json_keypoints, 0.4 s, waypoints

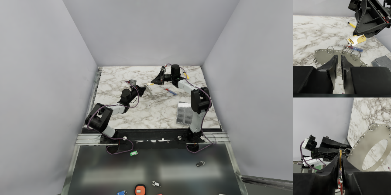R 403 -8 210, 16 97 -19, 11 -21 -97, 3. L 366 63 178, 79 -62 0, -56 -72 41, 6. Camera -169 50 952, 50 -1 -87, -1 -100 0
{"right": {"points": [384.0, -124.6, 233.0, 402.1, -6.0, 221.5, 404.7, -10.8, 198.9]}, "left": {"points": [271.9, 137.2, 177.2, 358.9, 53.7, 183.0, 373.7, 72.5, 172.1]}}

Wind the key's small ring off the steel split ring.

{"right": {"points": [383.8, -124.5, 233.2, 402.3, -6.3, 220.0, 404.5, -10.5, 200.5]}, "left": {"points": [273.6, 132.4, 179.7, 360.4, 48.8, 185.5, 375.2, 67.4, 174.7]}}
